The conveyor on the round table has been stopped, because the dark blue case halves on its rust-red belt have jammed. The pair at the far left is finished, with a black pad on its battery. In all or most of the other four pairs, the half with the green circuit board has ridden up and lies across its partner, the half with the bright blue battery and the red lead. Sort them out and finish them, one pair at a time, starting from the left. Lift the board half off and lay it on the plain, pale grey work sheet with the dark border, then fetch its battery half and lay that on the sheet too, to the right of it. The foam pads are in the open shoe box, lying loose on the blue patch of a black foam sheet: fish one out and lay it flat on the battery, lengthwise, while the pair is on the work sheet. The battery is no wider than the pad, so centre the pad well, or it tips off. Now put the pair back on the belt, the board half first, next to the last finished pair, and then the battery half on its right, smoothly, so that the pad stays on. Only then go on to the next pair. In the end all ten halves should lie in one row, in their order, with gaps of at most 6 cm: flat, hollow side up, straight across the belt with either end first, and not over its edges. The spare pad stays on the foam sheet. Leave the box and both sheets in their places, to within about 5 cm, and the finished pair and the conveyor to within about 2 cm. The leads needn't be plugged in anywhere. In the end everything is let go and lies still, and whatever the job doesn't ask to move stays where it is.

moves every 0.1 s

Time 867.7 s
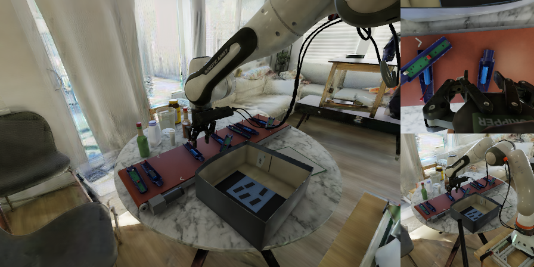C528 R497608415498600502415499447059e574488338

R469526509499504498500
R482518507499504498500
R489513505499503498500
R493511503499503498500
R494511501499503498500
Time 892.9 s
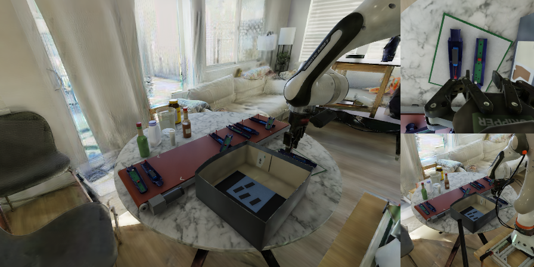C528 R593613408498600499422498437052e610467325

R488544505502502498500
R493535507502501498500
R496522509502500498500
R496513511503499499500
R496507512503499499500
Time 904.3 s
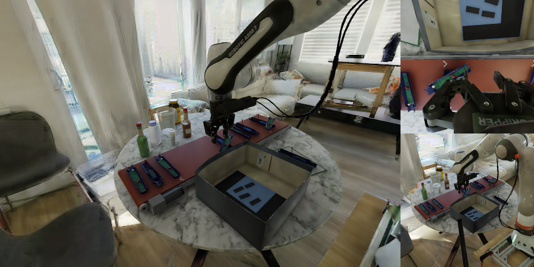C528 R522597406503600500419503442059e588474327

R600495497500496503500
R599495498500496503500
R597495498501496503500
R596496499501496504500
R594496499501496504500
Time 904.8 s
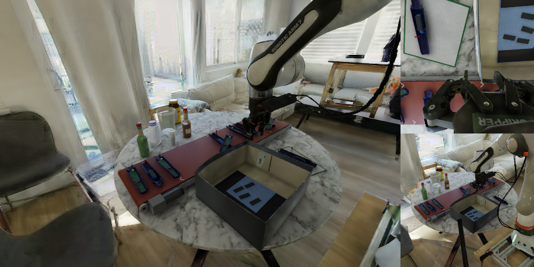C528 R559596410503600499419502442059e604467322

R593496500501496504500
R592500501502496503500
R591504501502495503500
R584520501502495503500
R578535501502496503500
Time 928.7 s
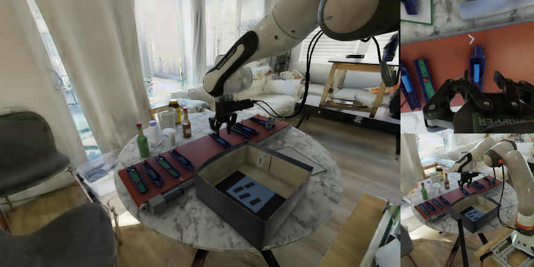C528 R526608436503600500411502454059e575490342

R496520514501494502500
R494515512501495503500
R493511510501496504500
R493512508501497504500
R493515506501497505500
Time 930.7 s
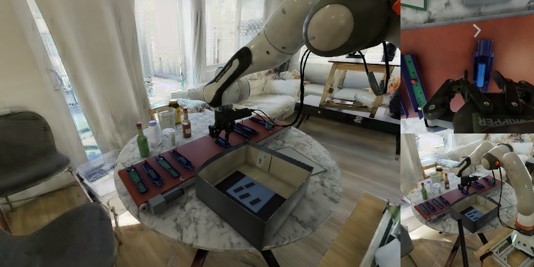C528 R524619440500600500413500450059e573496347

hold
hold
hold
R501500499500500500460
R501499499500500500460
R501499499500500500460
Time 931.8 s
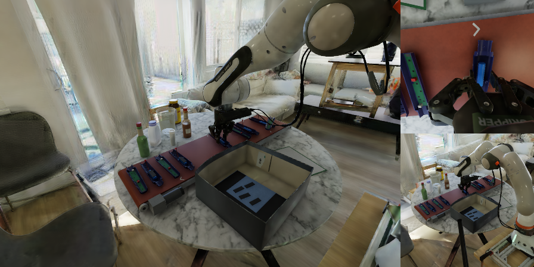C528 R523617440500600501413500450037e574495346

R511437495
R521425490
R542432482499498497490
R561444474499497497490
R579466466498496497490
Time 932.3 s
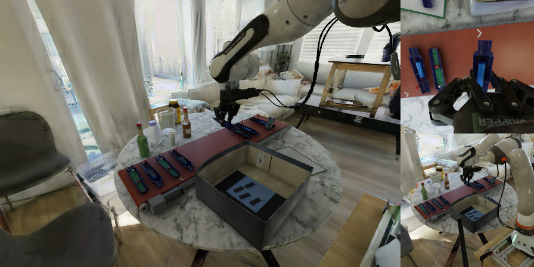C528 R531595441498600502414499450037e582484340

R590483459498496497490
R594501457498495497490
R593512457499495498490
R592525458500495499490
R590533459501494500490
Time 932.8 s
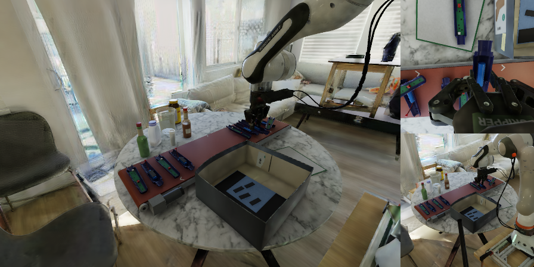C528 R564598430500600500416500446037e596473333

R588538460501494500490
R587540460501494500490
R584539462501495500490
R580538464501495500490
R567535469501496501490
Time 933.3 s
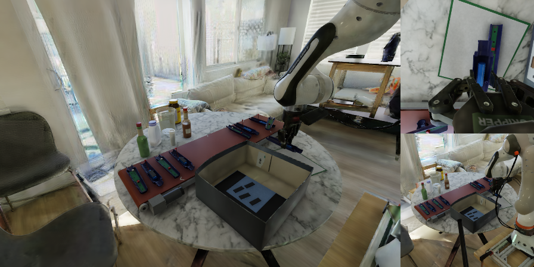C528 R597615419502600500419501441037e603471333

R556533474500496502490
R536527482500497501490
R521523490
R507516495
R500510498
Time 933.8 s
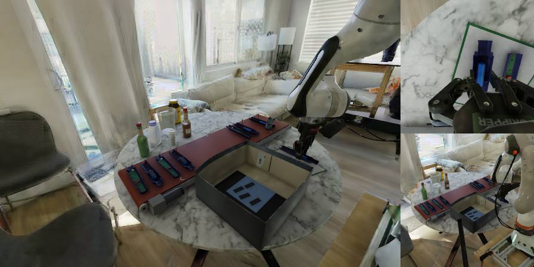C528 R610624413501600499420500440037e605473336

R499508499
R499508500
R500508500
R501508500
R501505500
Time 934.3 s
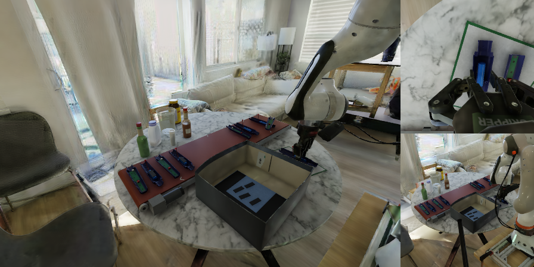C528 R609627412501600500421500439037e603474338

R501503501
hold
hold
hold
hold
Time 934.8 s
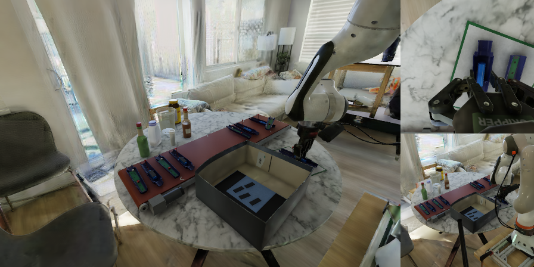C528 R609627413501600500421500439037e603474339

hold
hold
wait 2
R500502500
R500503500
R500503500500500500515
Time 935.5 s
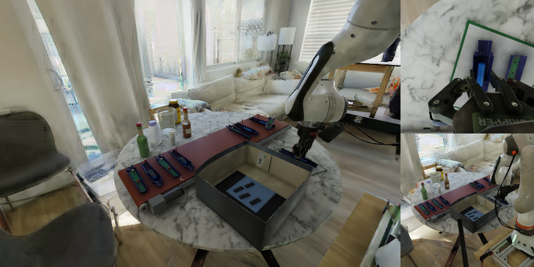C528 R609628413500600500421500439037e604474339

R500503500500500500515
R500499500500500500515
R500495501500500500509
R498480499500499500500
R496466498500498500500
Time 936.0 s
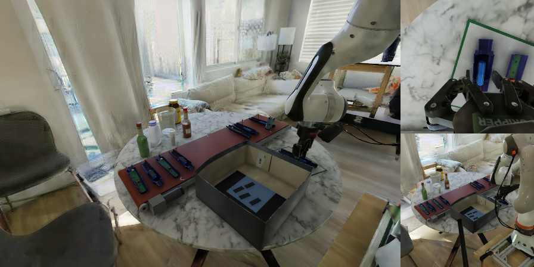C528 R609627414501600501421501438052e604474338

R486450490500491500500
R475438480499486500500
R459433466498478501500
R448432455498472501500
R442434448498468501474
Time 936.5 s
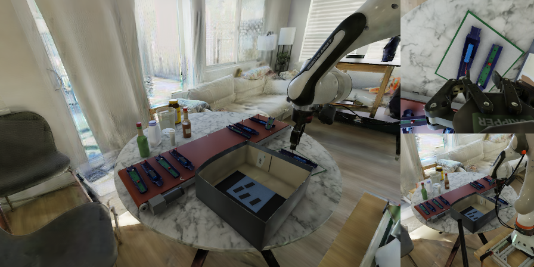C528 R597607411501600502441502419050e612466323

R441436445498465501474
R441448445498464500477
R444460446498462499487
R446478449499461499500
R448492451499460498500
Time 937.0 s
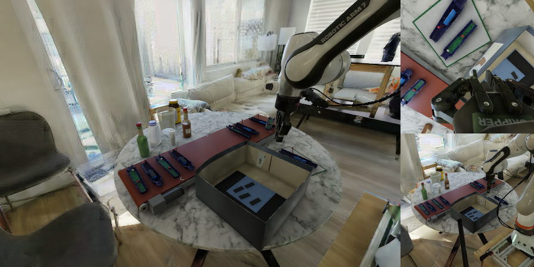C528 R571591396498600502485502401026e621463307

R449512453499460497500
R449526454499460497500
R451544459499462497500
R452558465499465498500
R463568474499473498500
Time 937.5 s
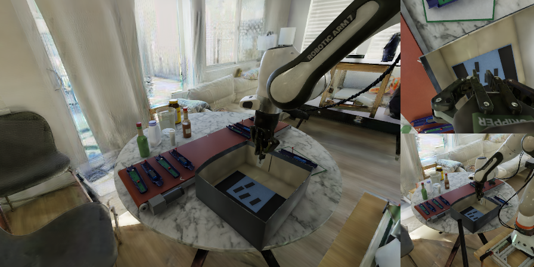C528 R549601380498600501533502406026e613463310

R474573482500480498500
R487566491500488498500
R495558497500493498500
R499540500500497498500
R498524502
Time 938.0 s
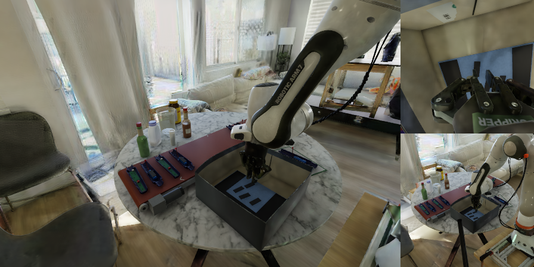C528 R545622376499600500546501411026e594469320

R497511503
R497503502
R498500502
hold
hold
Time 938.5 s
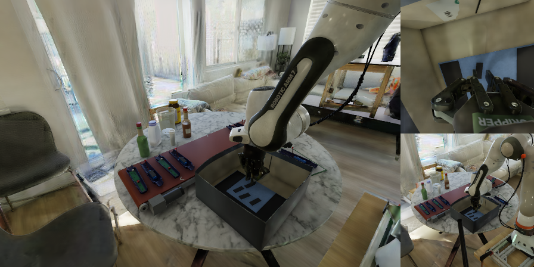C528 R544625377500600501546501411026e591470321

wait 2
R500506499
R500512499
R500514500
R500516500
R500511501
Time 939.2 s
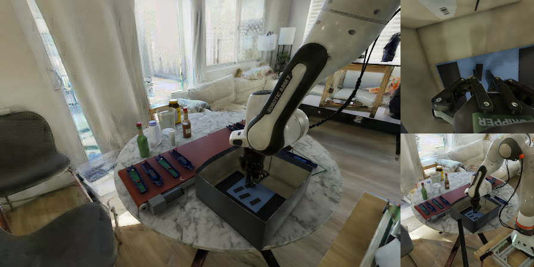C528 R545628376500600500546500411026e589472322

R499507502
R499503502
R499501502
hold
hold
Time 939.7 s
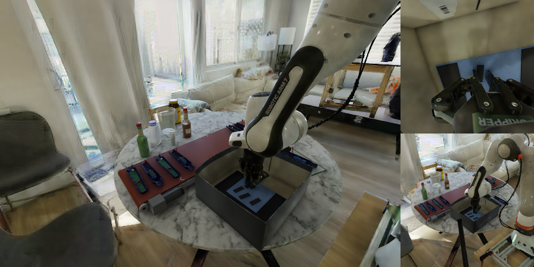C528 R544629377500600500546500411026e588472323

hold
R500503500
R500504500
R500504500500500500474
R500504500500500500474
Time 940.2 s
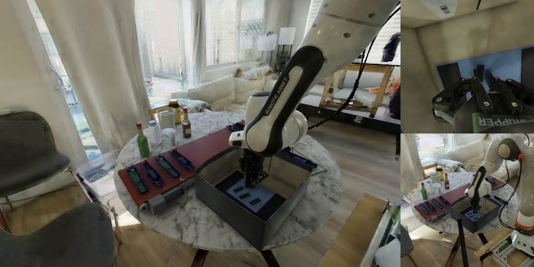C528 R544629377499600500546501411018e588472323

R500504500500500500477
R501504500500500500486
R501504500500500499487
R501503500500500499487
R501500500
R501496500
R502480500
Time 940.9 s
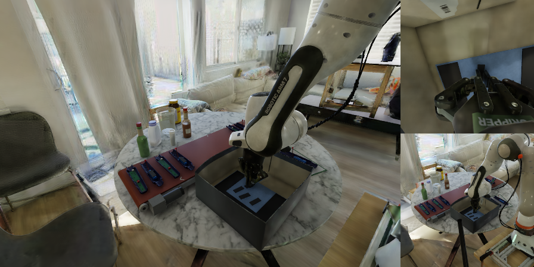C528 R544629377499600500546501411013e589472323

R502464500
R508445502500504499490
R515430502499508499490
R529422506499517499490
R542420509499524499490
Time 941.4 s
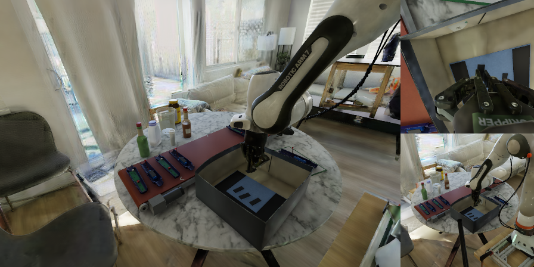C528 R546612382499600501539501408013e601467317

R555426514499531499490
R564432517499535499490
R569451518499537499490
R569467518499538499490
R568487517499539499490
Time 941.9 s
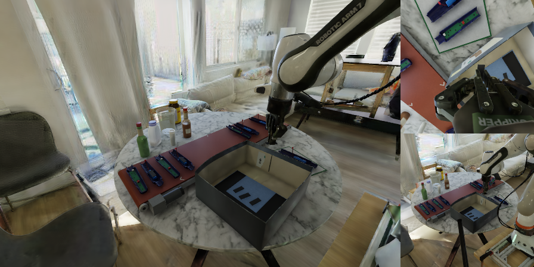C528 R567592394498600501497501400013e620463308

R567501517499539498490
R565522518498539497490
R564538520499539497490
R562554524499539497490
R560565526499539498490
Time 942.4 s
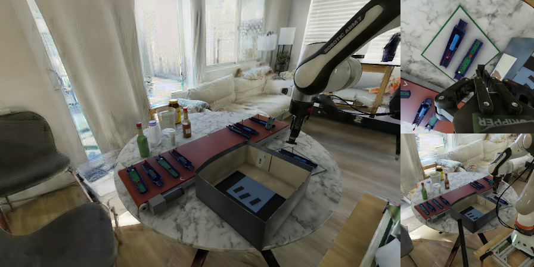C528 R591600403498600501452500412013e619464313

R556567526499538498490
R553565526499535497490
R541552523499527497490
R531541520499520497490
R517525514499511498490
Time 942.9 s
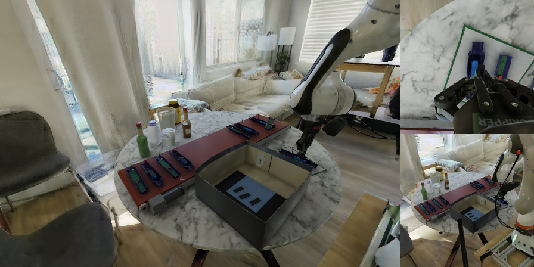C528 R609621411499600501422500437013e607470331

R506514509499506499490
R500507505
R498504503
R498502501
hold
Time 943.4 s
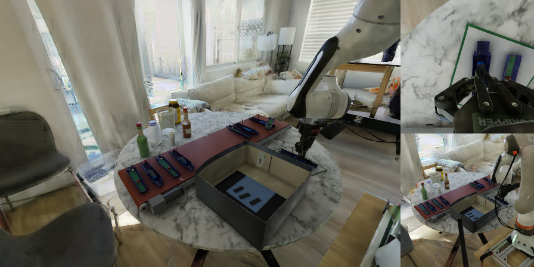C528 R610624412500600500420500440013e604473336

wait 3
R500500500
hold
R500501499500500500514
R500501499500500500509
R499496499500500500509
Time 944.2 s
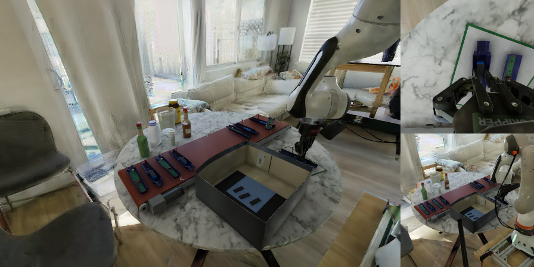C528 R610624412500600500420500440020e604473336

R498492499
R492475498
R487458497
R477451493499501500532
R470450488499503501532
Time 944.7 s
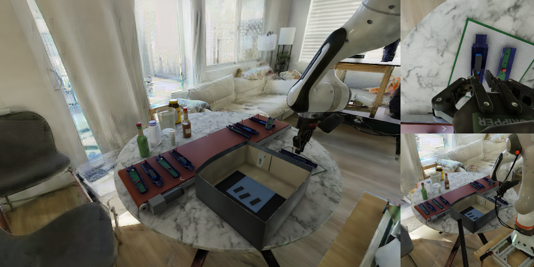C528 R606616415501600502421502439029e606470331

R466464484498504501529
R466479482498504500520
R470503481497503499511
R473521481497503498500
R480535483497503498500
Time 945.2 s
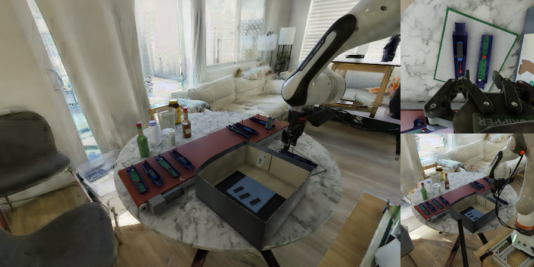C528 R594611412499600502420500439053e608467325

R485543489498504498500
R492538493499503498500
R498529496
R501516499
R502506502
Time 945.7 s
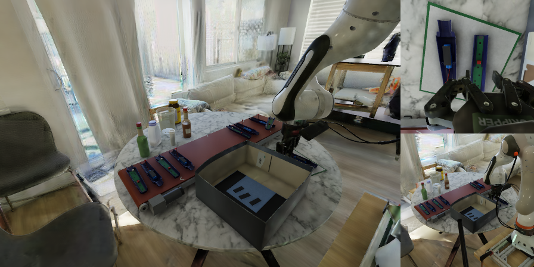C528 R590623409500600500419500442053e600472332

R501500503
R501499502
hold
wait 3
R499503500
R499507500
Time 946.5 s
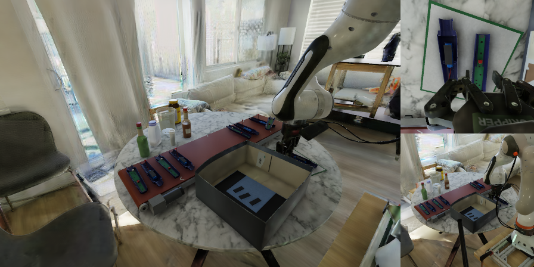C528 R590623410500600500419500442053e599472333

R499514501
R499519504
R500518505
R500515505
R500510505
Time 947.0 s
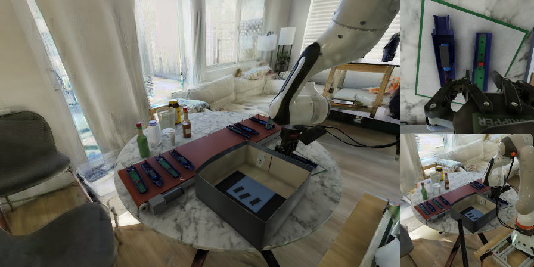C528 R590628410500600500419500442053e597475336

R500505504
R500502503
R500501503
R500500502501499500460
R500500502501499500460
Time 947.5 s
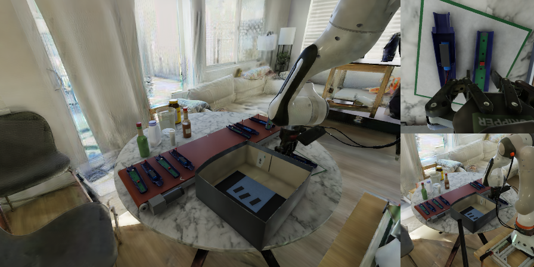C528 R590629410500600500419500442046e596475337

R500500501501500500460
R500500500500500500460
R500496500500500500464
R500492500500500500464
R500474500500500500464
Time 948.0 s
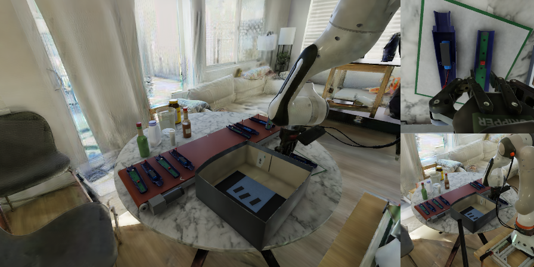C528 R590629411500600501419500441036e597475336

R501456499
R498436497
R493422493
R477418489
R464418488498502501490
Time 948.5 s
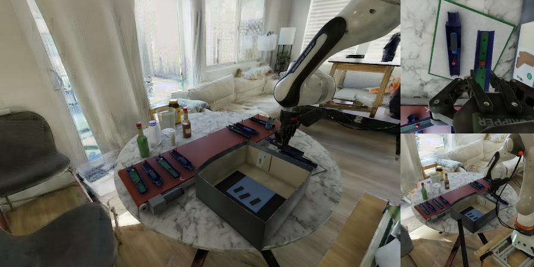C528 R586608414500600502420501440036e605468326

R445434488
R431451489
R422472491498502498490
R418488494498501496490
R417498498498502495490
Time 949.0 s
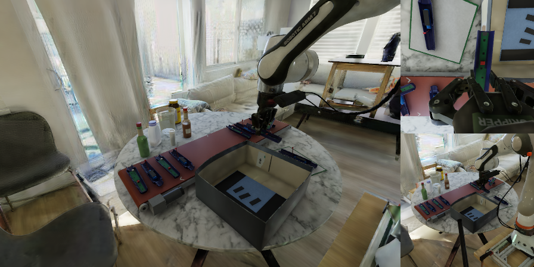C528 R558592412496600503421499438036e606466319

R416503501497503496490
R414505504497503496490
R414504506497503496490
R413503507498503496490
R412502507498503496490
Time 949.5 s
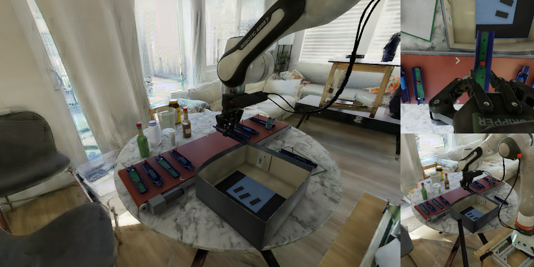C528 R524593412496600502422499438036e589473326

R413504507498503496490
R414505507498503496490
R425519507499503496490
R436532507499503495490
R458544506499503495490
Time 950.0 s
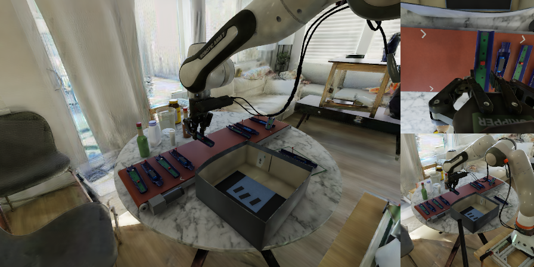C528 R495598414497600501423498437036e573485332

R474550506499503495490
R488544505499504496490
R493535505500504497490
R495520505501504499490
R496508504501503499490
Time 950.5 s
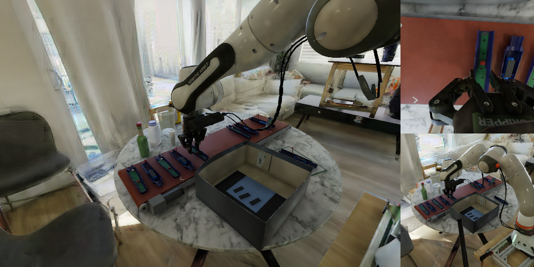C528 R490614414500600500422500437036e565496336

R497504503501503499490
R498504502501503499490
R498506501501503499490
R498507501501503499490
R498507501501503499490
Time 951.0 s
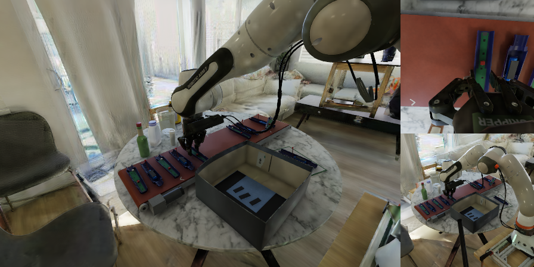C528 R490617415500600500422500437036e564497337

R499505501501503500490
R499502502501503500490
R499500501500503499490
R499498501500503499490
R499497500
R499497500
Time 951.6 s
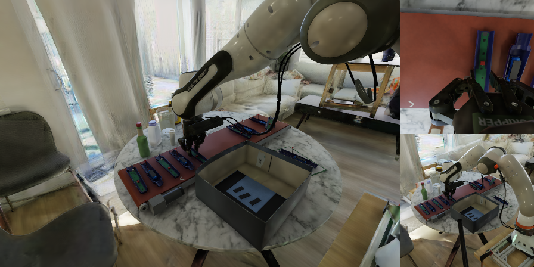C528 R490618415499600500422500438036e563498337

R500498500
hold
hold
R502500499
R502500499
